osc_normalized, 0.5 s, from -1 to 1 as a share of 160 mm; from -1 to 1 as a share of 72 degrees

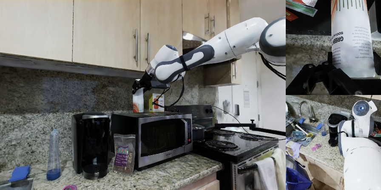R 772 -240 432, 74 -31 -60, 38 92 -1, 64. Camera 316 536 375, 48 -88 5, -88 -48 0

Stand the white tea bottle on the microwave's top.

[0.000, -0.002, -0.001, 0.000, 0.000, 0.000, 0.46]
